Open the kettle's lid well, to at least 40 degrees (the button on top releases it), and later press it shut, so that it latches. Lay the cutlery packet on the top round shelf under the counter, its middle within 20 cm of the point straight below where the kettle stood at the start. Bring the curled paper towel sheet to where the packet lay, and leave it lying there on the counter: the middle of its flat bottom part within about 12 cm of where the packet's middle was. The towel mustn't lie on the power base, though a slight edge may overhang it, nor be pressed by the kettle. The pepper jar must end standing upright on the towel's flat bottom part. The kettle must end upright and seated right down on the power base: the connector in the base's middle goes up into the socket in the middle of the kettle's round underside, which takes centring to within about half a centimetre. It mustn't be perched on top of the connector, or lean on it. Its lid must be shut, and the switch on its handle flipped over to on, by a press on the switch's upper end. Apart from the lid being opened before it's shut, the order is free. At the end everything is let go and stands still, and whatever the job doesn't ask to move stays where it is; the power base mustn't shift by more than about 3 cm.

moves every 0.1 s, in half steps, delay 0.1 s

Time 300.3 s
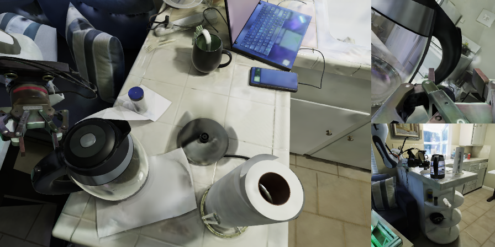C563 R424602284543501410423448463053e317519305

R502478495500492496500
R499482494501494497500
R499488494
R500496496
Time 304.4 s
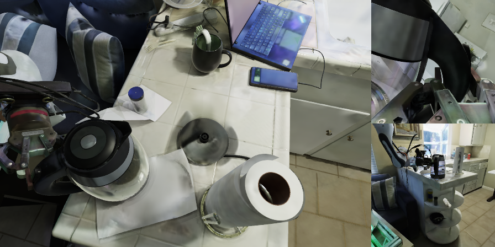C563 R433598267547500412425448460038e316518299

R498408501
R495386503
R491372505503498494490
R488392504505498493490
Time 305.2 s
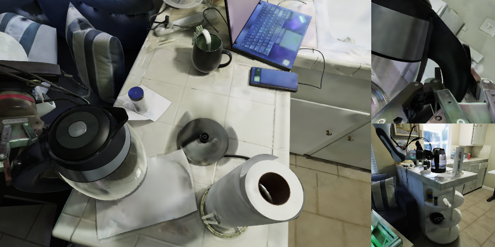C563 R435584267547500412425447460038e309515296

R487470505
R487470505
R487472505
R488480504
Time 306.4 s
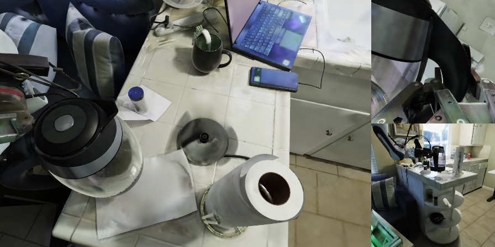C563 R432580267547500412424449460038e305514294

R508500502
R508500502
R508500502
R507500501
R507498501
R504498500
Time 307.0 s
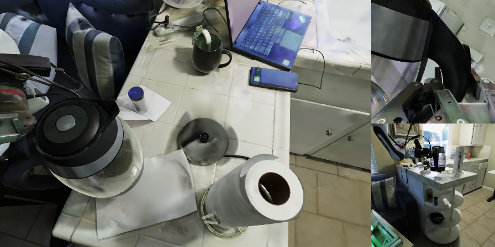C563 R433581267547500412424448460038e306514295

hold
hold
hold
hold
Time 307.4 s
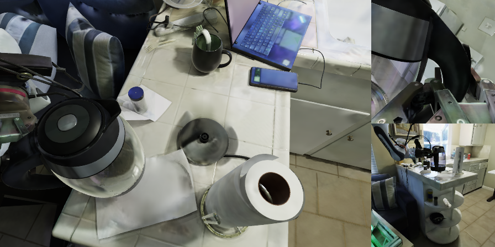C563 R434580267547500412424449460038e306515295

R524486503500494500490
R550470509500490500490
R577460513500486500490
R597456516501482502490
R597464516502480504490
R603474517500478504490
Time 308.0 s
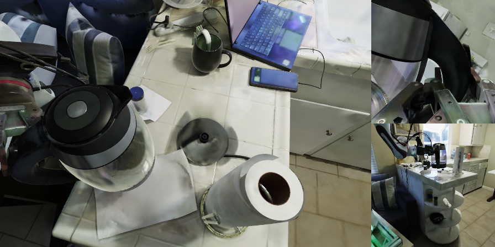C563 R442574269551499414425450457038e308515295

R605482518500478504490
R603490517500478504490
R606496520500476504490
R612502522500476504490
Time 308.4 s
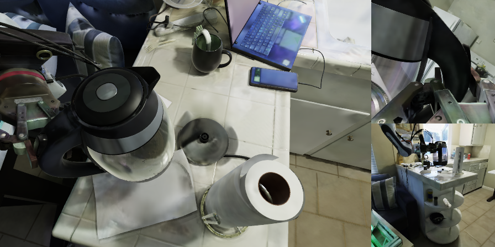C563 R454570271558499419429450450038e312516296

R607504522500476504490
R610510523500476504490
R611516524500474504490
R606518524500474504490
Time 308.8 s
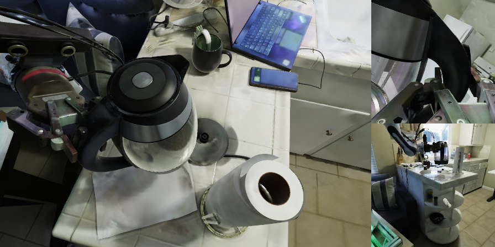C563 R467570274566499425435449444038e319519297

R606526524502474504490
R609532525501474502490
R604534524503474501490
R599542524504476500490
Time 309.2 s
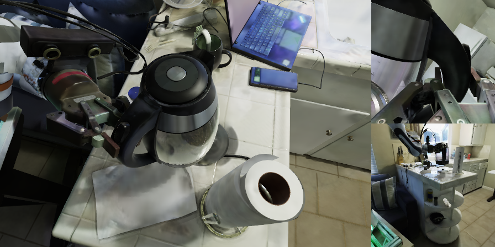C563 R481572276573499432442447438038e327522298

R589546522504478500490
R578544522504480500490
R568540520505482502490
R550532516505486502490
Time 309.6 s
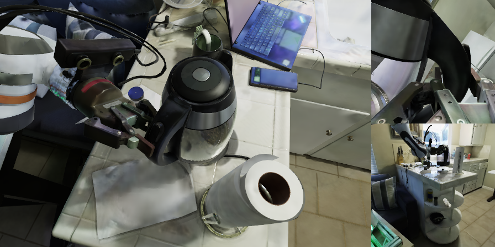C563 R491576278578498438447447434038e335527299

R540530515505488502490
R532528512507490501490
R529528512507490501490
R526530511507490501490
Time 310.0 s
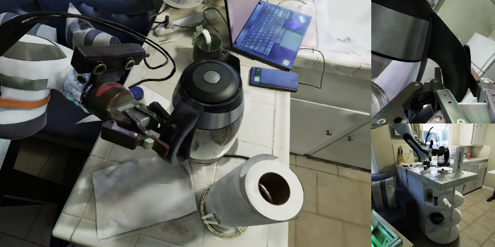C563 R496579279580498440448447433038e339530300

R524530510505490502490
R524530510505490502490
R521530509505490502490
R518524508507492501490
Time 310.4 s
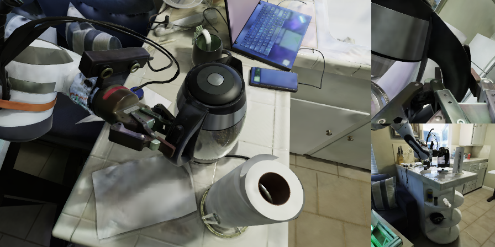C563 R498582280581498441449447432038e341531300

R515520508507492501490
R511516508507492501490
R509514509505492502490
R508514507505492502490
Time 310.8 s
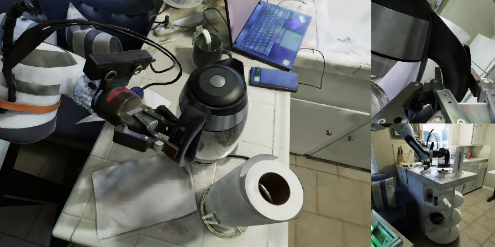C563 R499583280581498441449447432038e342532300

R508514507505492502490
R507512505505494502490
R505508504
R502504504
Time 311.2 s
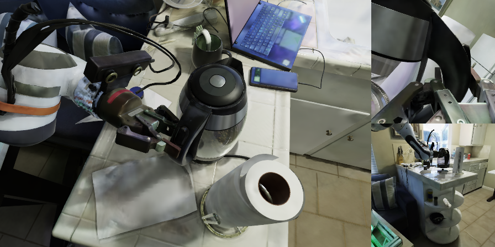C563 R500584280583500444452448430038e342533300

hold
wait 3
R499506503
R501516502
R500522500
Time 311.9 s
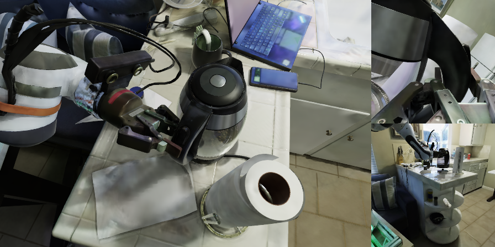C563 R500585281583500444452448429038e343533300

R499528498
R499528498
R498526496
R496522497
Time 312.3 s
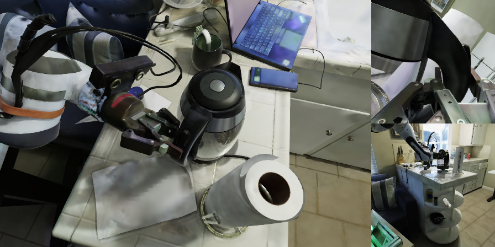C563 R501589281583501445453448428038e344534300

R496518497
R496514497
R495514496
R495514496
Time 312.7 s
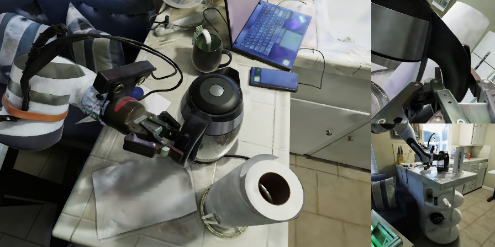C563 R501593281584502445454448428038e345535301

R495514496
R495510496
R494506497
R493504495
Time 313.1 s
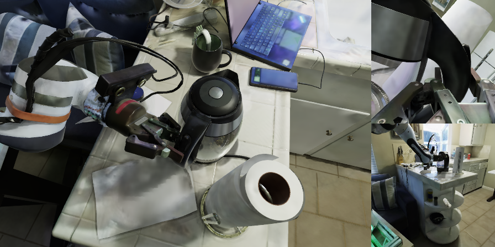C563 R501594281584502445454449428038e346536301

R493504495
R493504495
R493504495
R493504495
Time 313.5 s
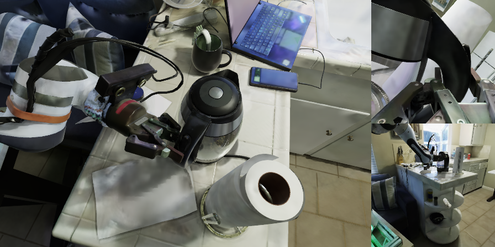C563 R501594281584501445453449428038e346536301

R494504497
R494504497
R494504497
R494504497
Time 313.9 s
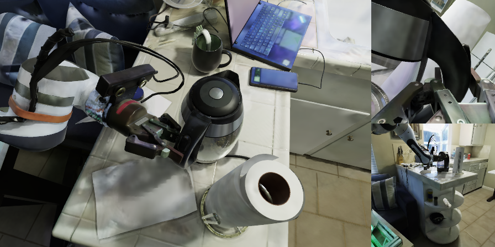C563 R501594281583500444452449429038e346536301

R495504498
R495504498
R495504498
R495504498
R495504498
R495504498
R495504498
R495504498
R497504499
R497504499
R497504499
